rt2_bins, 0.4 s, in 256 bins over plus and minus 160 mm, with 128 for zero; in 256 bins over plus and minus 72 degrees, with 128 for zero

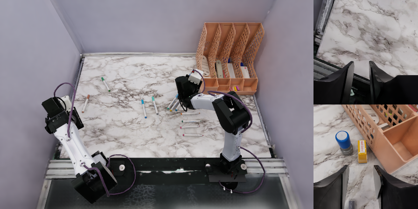R 455 -179 84, 82 -48 -31, -50 -86 1, 41. L 168 422 152, 45 22 -86, 45 -90 1, 25. Camera -160 44 959, 48 -1 -88, -1 -100 0

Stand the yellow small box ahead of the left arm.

0 140 121 117 129 128 132 136 128 127 128 127 128 127 181
